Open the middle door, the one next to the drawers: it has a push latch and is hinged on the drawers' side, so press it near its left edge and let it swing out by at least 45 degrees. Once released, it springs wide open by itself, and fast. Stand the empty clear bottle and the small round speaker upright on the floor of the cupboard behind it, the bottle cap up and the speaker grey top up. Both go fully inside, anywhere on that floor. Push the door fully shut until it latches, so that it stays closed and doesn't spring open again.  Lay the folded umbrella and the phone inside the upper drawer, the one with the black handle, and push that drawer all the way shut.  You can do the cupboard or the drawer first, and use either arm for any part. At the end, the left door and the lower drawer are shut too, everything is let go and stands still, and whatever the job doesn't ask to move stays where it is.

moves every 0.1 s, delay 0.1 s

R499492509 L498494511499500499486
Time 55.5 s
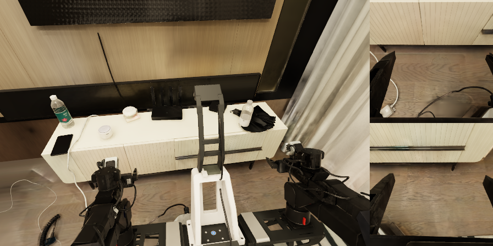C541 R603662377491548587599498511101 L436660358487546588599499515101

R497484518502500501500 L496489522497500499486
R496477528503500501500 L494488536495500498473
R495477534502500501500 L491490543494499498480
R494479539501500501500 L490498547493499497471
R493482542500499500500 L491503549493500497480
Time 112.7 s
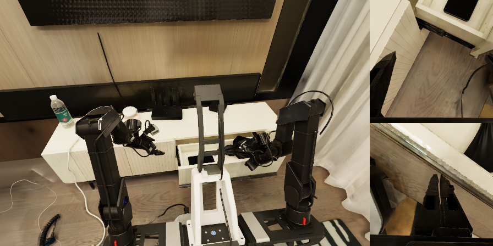C541 R578704396473589536577498564000 L467680408558569543559501419100

R488516518499504501500
R487506532503506502500
R487502536504506503500
R488498535507505504500
R487496540509505504500
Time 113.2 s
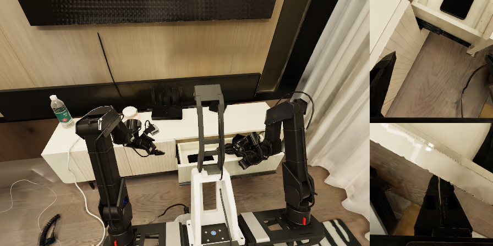C541 R575709403474589537581500558000 L467680408558569543559501419100

R487497542508506504500
R488498540507506504500
R487498541507506504500
R487498542507506504500
R488498537506505503500
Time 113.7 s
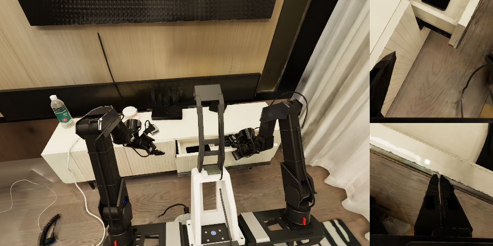C541 R570708420473584547587500550000 L467680408558569543559501419100

R488498538507505503500
R488498540507506503500
R490498531506505503500
R490497531506504503500
R491499530505504503500
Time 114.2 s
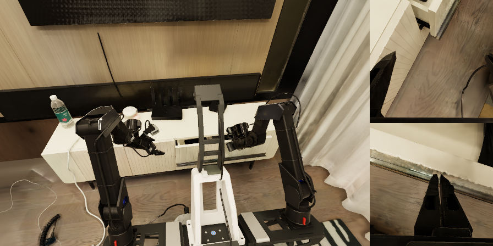C541 R565707436475578557591499541000 L467680408558569543559501419100

R493499524504502502500
R494497523504502502500
R496498521504502502500
R496498521504502502500
R497497520504502502500
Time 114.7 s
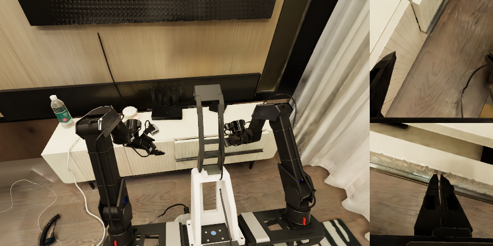C541 R563707444475575561592499539000 L467680408558569543559501419100

R498497517504502502500
R498498515503502501500
R498497514503502501500
R499497511503501501500
R499495513504501501500
